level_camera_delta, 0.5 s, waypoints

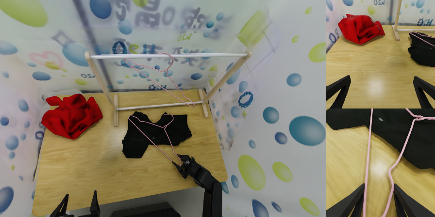R 190 778 45, -60 62 51, 65 0 76, 45. L -226 660 -98, -9 36 93, 99 -3 11, 100. Base. Camera 794, 13 90 41, 99 -15 0

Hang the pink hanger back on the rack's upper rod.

R528456512507508487455 L500500500500500500499 B500500500
